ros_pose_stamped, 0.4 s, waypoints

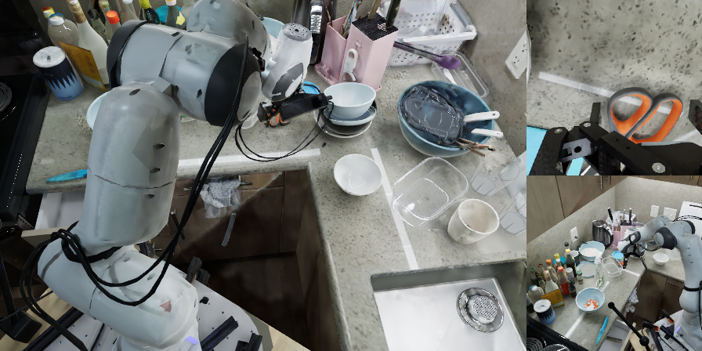R 653 62 8, 5 11 -99, -83 56 2, 88. Camera -38 -272 880, 47 27 -84, 49 -87 0
pose: {position: {x: 0.6532, y: 0.0616, z: 0.0085}, orientation: {x: -0.466, y: 0.883, z: 0.036, w: 0.045}}
gripper: {position: 0.0884}

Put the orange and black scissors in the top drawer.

pose: {position: {x: 0.6546, y: 0.0609, z: 0.0051}, orientation: {x: -0.469, y: 0.881, z: 0.026, w: 0.047}}
